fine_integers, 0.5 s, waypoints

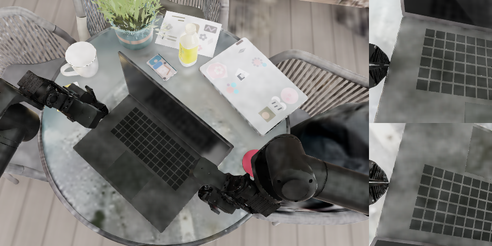R 263 -93 28, 13 36 -93, 88 -47 -6, 0. L 506 204 35, 16 -38 -91, -78 52 -35, 0. Camera 148 0 855, 36 -5 -93, -2 -100 4
26300,-9269,2813,-24626,-14603,-4377,0,50589,20433,3501,13737,-27158,6550,0

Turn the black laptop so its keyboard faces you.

30802,-10098,4497,-23627,-15699,-5124,0,47290,19033,4071,14943,-26347,7211,0
